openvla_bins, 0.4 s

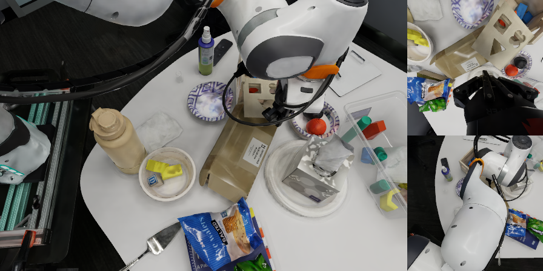R 185 -36 652, -1 47 88, 82 -50 27, 0. Camera 739, 0 -45 -89

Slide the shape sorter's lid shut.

128 135 145 128 128 128 0
